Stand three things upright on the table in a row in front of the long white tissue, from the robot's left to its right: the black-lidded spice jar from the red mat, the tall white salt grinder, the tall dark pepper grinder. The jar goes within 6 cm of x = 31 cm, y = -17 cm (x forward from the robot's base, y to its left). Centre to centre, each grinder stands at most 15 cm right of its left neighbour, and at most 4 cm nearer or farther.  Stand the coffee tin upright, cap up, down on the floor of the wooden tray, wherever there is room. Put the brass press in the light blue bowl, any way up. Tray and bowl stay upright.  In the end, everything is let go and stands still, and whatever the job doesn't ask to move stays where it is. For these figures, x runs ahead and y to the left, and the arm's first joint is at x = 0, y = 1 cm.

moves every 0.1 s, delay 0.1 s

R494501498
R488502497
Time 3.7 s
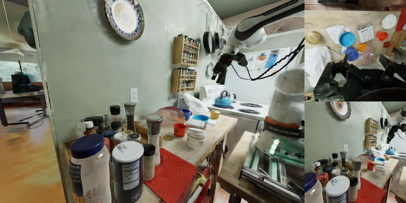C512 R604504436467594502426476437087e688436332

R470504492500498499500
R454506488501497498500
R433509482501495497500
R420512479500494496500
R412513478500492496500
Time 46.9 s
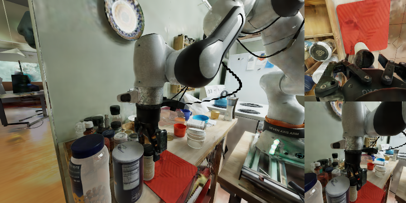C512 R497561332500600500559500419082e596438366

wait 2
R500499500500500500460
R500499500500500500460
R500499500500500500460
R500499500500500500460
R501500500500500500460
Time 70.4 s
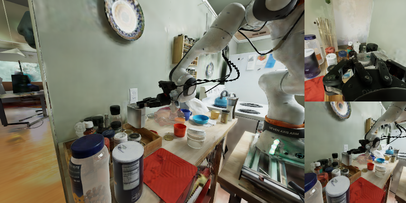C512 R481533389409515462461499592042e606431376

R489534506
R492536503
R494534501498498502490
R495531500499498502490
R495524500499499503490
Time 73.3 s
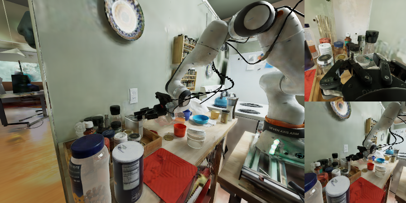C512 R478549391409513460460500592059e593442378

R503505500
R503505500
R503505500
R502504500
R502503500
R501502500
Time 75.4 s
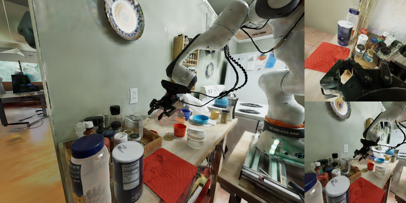C512 R503543373444545430417477551055e611428376

R546499488525465503500
R548499492524465504500
R543498498523465506500
R537499502523465507500
R532500507523465507500
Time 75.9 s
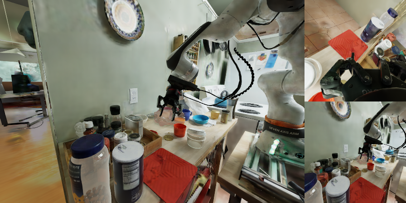C512 R519544370474566430406466502055e618424375

R530500510523464507500
R526500517522464508500
R523500524521463509500
R515502527521463509500
R509504527520463509500
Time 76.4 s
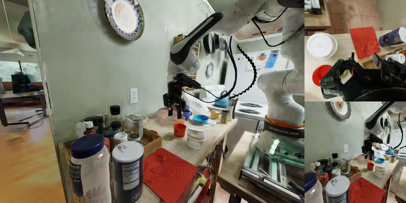C512 R529544375496583445420464452055e624422375

R502510525521463509495
R498516524521462509495
R494523523520462508495
R491530523520461508500
R490534522520461507500
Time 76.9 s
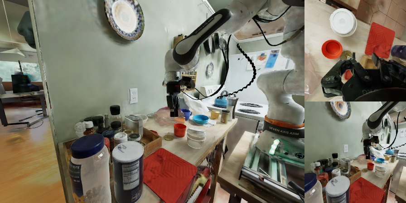C512 R529547384503595469454474415050e624422374

R491535521520461507500
R492533517518464506500
R493530515517467505500
R496525513513474504500
R497521511509480502500
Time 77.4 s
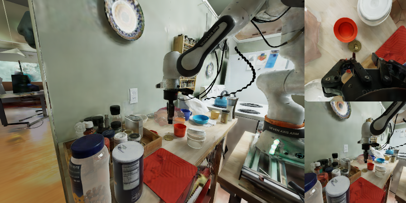C512 R525557390501600493495494400050e618424371

R500514508505487500500
R501509507503492499500
R502506505502495499500
R502505505502496499500
R503505504502496498500
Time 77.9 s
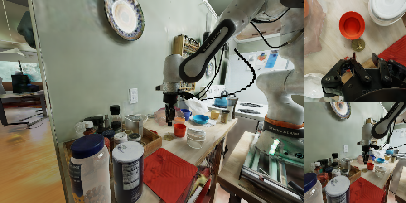C512 R523560391498600498506499400050e616425370

R503505504502496498500
R503505503501497498500
R502504503
R501503502
hold
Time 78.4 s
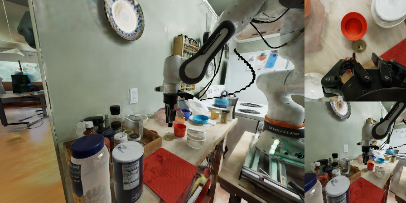C512 R524562392500600500509500400050e616425370

hold
R499498501
R499498500
R498498500
R499498499
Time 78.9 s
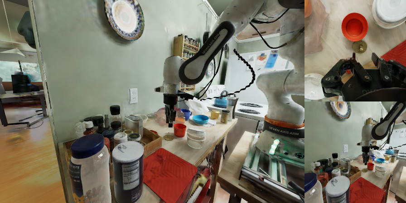C512 R524562393500600500510500400050e615425370

hold
hold
hold
hold
hold
hold
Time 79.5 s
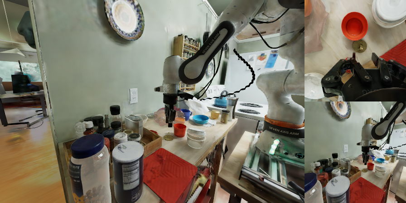C512 R524562393500600500510500400050e615425370

hold
R501506500
R501512501
R502527501
R502540501
R500544501
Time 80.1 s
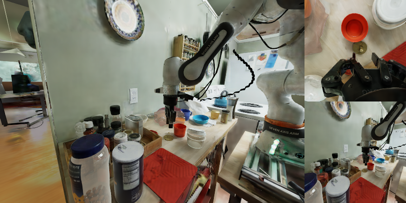C512 R525563393501600500510500400050e615426370

R498544501
R498536501
R496527500500501503500
R495516500500501504500
R494508500500501504500
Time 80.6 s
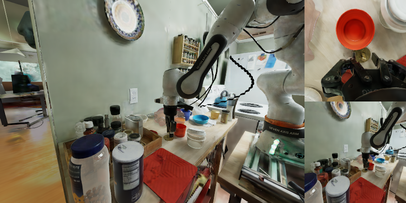C512 R527577393503600500510500401050e606431368

R494504501499501504500
R494502501499501503500
R495502501499501503500
R495502500499501503500
R496503500
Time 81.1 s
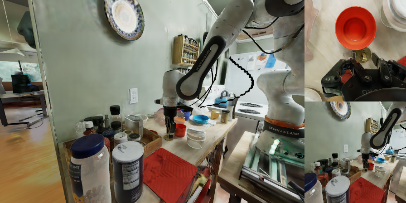C512 R526578393502600500510500400050e605431368

R498503500
R500503500
hold
hold
hold
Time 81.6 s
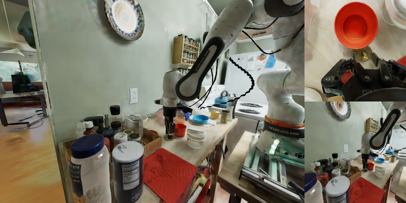C512 R525579393500600500509500400050e604432368

hold
hold
R501499500500500500460
R501499500500500500460
R501499500500500500460
R501499500500500500463
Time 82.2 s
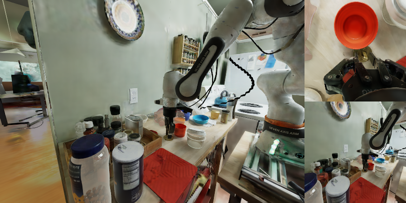C512 R525579393500600500509500400032e604432368

R501499500500500500473
R501499500500500500483
R502500499500500500488
R502500499500500500489
R501500499500500500489
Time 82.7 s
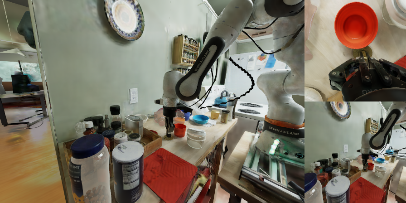C512 R525579393500600500509500400011e605432368

R501500499500500500489
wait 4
R501493499
R501485499
R501468500
R500451500
R502448502
R503452502
R505467502
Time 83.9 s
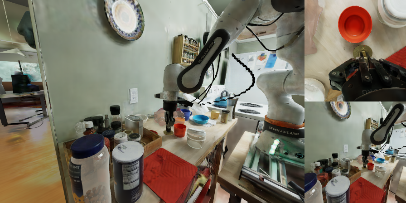C512 R524569392498600499511499401011e610428369

R506482503502502498490
R506492503502502497490
R505496504502502497490
R503496504502502497490
R502495505502502497490
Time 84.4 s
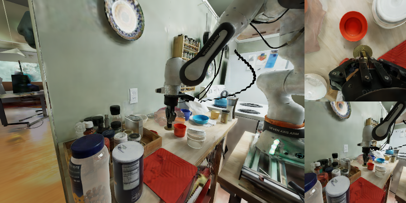C512 R525564392498600498511498401011e615425370

R500495504502502498490
R498495503
R497496502
R498498501
hold
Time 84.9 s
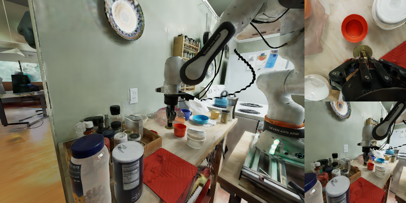C512 R525562393500600500509500400011e616425370

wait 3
R501495501
R502489502
R512476510500503500490
R522464518499505500490
R542463531499509501490
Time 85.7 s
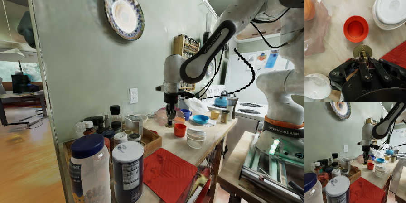C512 R526559395501600501508501400011e619424371

R558466541498511501490
R572478546498513502490
R579487548497515502490
R580494546498516503490
R578498544498516503490
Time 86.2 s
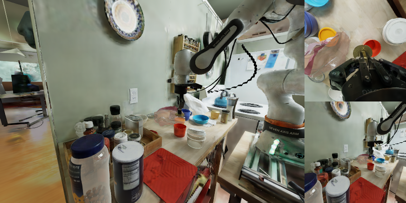C512 R543550412502600502495502400011e635419378

R575500543498516503490
R571502544498516504490
R569504545499516504490
R568505546499515504490
R560507542500512504490
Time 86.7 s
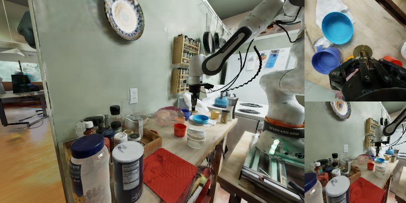C512 R575551434504600500471501404011e655418383

R552508538500509504490
R538516529501505505490
R527524522501503505490
R515539514501500504490
R508551509501499502490
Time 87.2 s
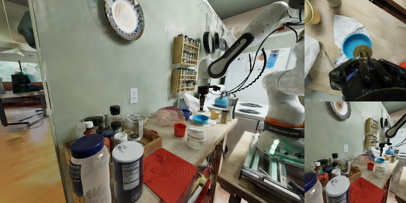C512 R594556447502600499458500409011e660418383

R502552506
R499549507502498500490
R499539509504497499490
R500530511504497499490
R502521511504498500490
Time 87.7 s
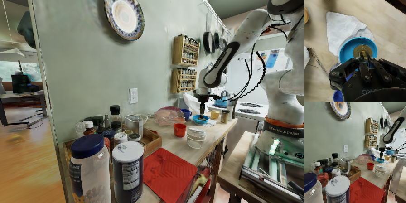C512 R595570446500600496458497409011e643419387

R501515511504498501490
R499508511503498501490
R498505510503498501490
R497502509503499502537
R497502508503499502537
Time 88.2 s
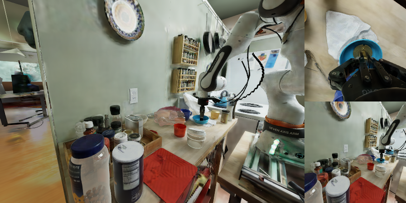C512 R596575447502600498458498409011e633421387

R498502507503499502537
R498502507503499502527
R499502506502499501518
R501502504501499501509
R501501503
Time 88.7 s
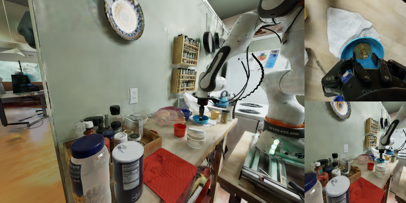C512 R595575448500600500459500409048e632421386

R501500502
hold
hold
hold
hold
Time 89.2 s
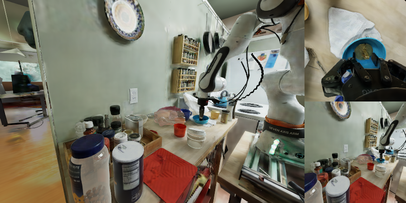C512 R595576449500600500459500409049e632421387

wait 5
R500497499
R500495499
R500489499
R500484499
R501473498
R501463495
R501444494
R502428495498503501500
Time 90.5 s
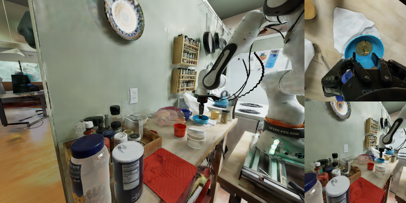C512 R595571450501600502462502408049e639420387

R502415495499503502521
R502409496500503502521
R504417496500502501532
R506427495501502500522
R508449496501502498518
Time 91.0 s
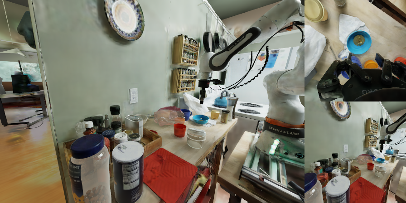C512 R593541450498600499461498408074e671420379

R508466497502502497508
R508484498501502496505
R508495500501502495500
R508501501501502495500
R508502501501503495500
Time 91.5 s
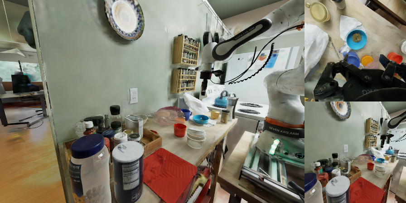C512 R593529449495600499461497408087e681422375

R508502501502503495500
R508502501502502495500
R506501501501502496500
R503501500
hold
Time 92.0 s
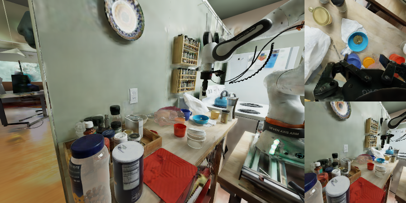C512 R595529449499600500460499409087e681422375

hold
hold
hold
hold
hold
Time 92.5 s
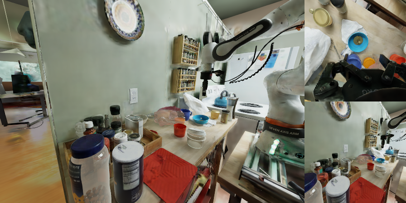C512 R595529449500600500459500409087e681422375

hold
hold
hold
hold
hold
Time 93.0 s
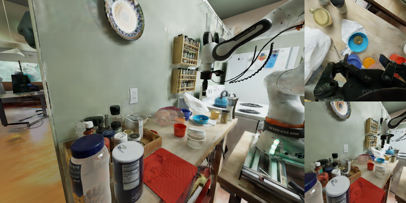C512 R595529449500600500459500409087e681422375

hold
hold
hold
hold
hold
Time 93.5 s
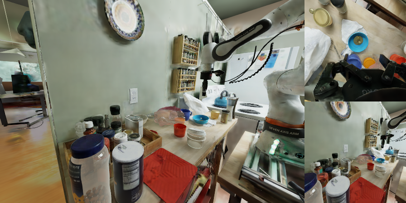C512 R595529449500600500459500409087e680422375

hold
hold
hold
hold
hold
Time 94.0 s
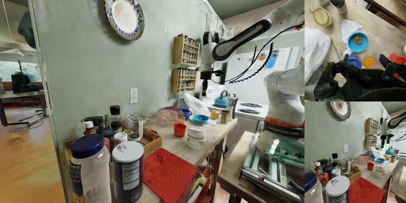C512 R595529449500600500459500409087e680422375

done
